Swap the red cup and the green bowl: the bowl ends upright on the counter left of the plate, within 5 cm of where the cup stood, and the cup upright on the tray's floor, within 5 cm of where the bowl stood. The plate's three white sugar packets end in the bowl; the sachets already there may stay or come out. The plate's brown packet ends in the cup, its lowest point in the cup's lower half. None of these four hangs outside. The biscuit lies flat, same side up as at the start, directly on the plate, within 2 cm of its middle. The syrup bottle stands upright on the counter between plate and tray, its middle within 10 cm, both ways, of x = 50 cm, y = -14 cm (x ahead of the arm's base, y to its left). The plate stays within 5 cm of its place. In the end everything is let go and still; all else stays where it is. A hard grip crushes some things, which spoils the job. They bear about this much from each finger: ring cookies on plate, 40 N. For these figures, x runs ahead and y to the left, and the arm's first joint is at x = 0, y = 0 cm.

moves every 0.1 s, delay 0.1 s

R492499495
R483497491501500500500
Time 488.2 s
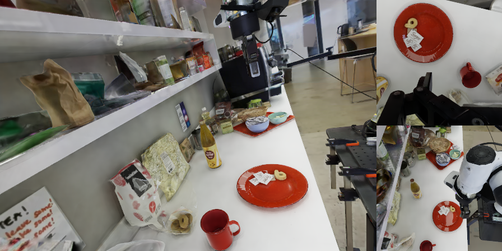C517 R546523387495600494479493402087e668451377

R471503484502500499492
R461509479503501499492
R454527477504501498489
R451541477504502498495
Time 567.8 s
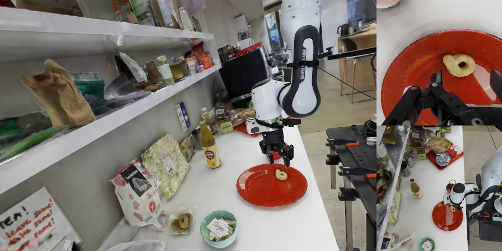C517 R562620415500600499552499415063e623461400

hold
hold
R500509501501505500500
R499518502501509500500
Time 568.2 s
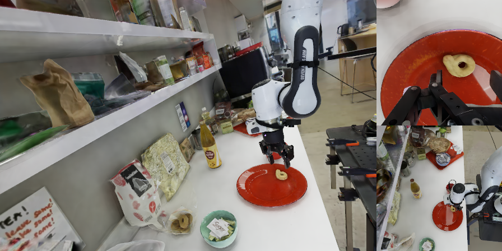C517 R562620415500600500552500414063e622462400

R500525501500509500500
R499530500500508499500
R499526500499505499500
R498522500500503500500
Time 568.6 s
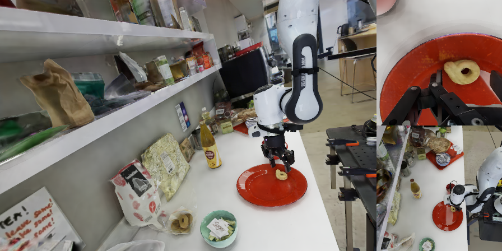C517 R563627415500600500545500411063e617465402

R497516500
R498511500
R498506499
R498503499
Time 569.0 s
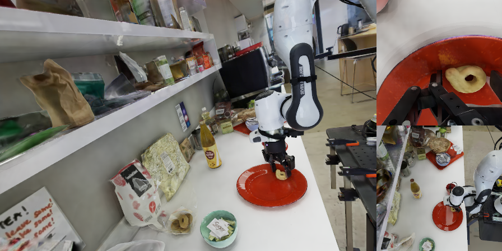C517 R562632415500600500545500411063e613468403

hold
hold
R500500499500502499495
R500500499500502499495
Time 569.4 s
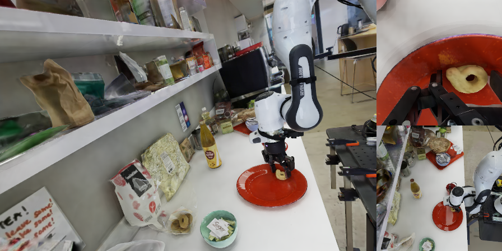C517 R562632415500600500545500411062e612469403

R501500499500501499490
R501500500500501499493
R501499500500501499483
R501499500500500499486
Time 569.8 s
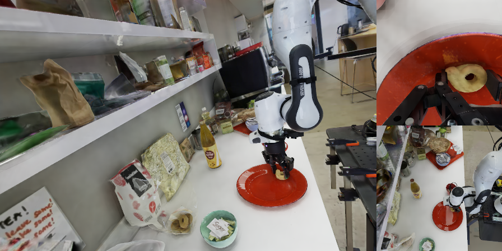C517 R562632415500600500544500410052e612469403

R501499500500500499487
R501499500499500499487
hold
hold
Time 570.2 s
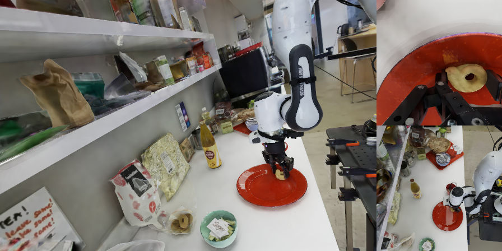C517 R562632415500600500543500410052e612469403

hold
hold
hold
hold
